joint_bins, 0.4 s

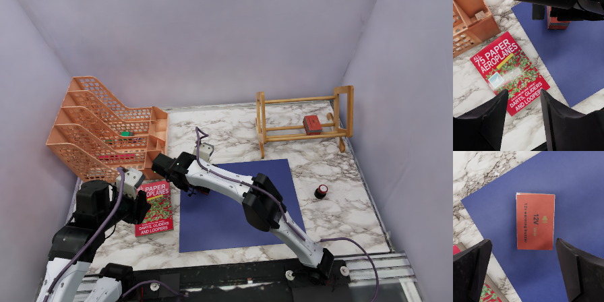R joints 57 138 127 -71 40 82, 337 68 85, 60 -25 -76, -44 -89 -5, 84. L joints -14 38 46 -44 14 10, 205 227 201, 70 -40 -59, -49 -87 0, 42. Camera -127 -18 934, 56 -2 -83, -7 -100 -2

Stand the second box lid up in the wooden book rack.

123 127 112 148 127 116 242 128 128 128 128 128 128 121
